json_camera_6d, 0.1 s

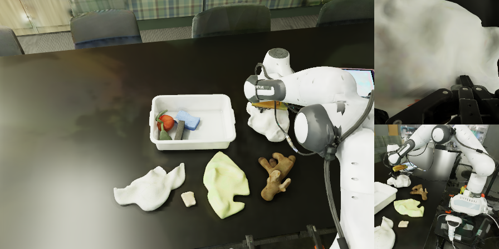R 333 -62 1280, 4 55 83, -98 -15 15, 0. Camera 1073, 0 -61 -79
{"arm": {"position": [0.333, -0.062, 1.280], "rotation": [-0.207, 0.821, -0.532, -0.977, -0.151, 0.147], "gripper": 0.000}}

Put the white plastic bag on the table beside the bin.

{"arm": {"position": [0.331, -0.059, 1.296], "rotation": [-0.209, 0.832, -0.514, -0.978, -0.165, 0.130], "gripper": 0.000}}
